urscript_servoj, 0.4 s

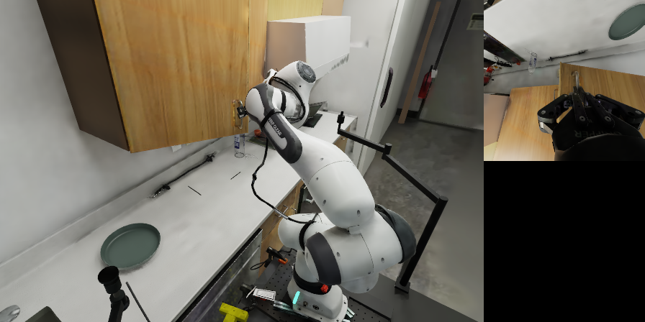R joints -50 -65 16 -140 39 125 -29, 381 -107 777, 77 -21 -60, 26 97 -1, 9. Camera -177 670 1145, 50 -70 -51, -81 -58 0
servoj([-0.8813, -1.1384, 0.2820, -2.4356, 0.6734, 2.1735, -0.5040])
rq_move(228)

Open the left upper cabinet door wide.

servoj([-0.9015, -1.4613, 0.3089, -2.5115, 0.5981, 2.0201, -0.2675])
rq_move(255)
